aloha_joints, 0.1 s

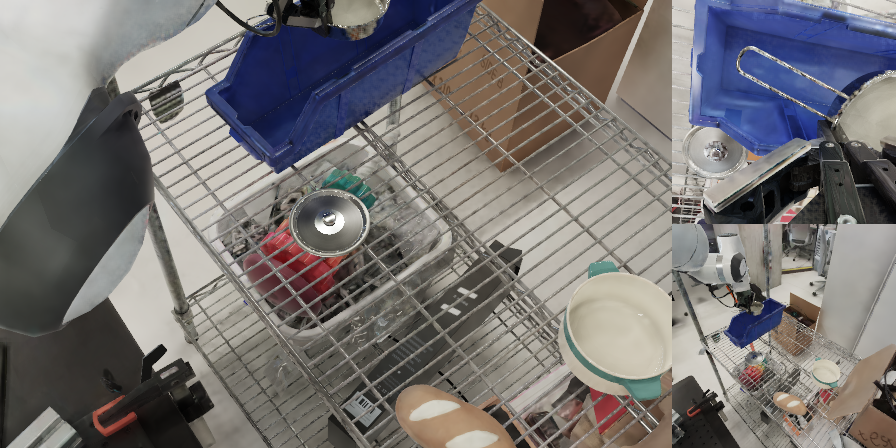R joints 9 49 28 -79 -29 130 115, 675 378 185, 15 6 -99, 93 32 16, 3. Camera 301 -232 892, 29 45 -85, 84 -54 0
[0.155, 0.852, 0.491, -1.382, -0.506, 2.261, 2.012, 0.03]

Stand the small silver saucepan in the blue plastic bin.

[0.181, 0.831, 0.479, -1.389, -0.525, 2.235, 2.031, 0.00]
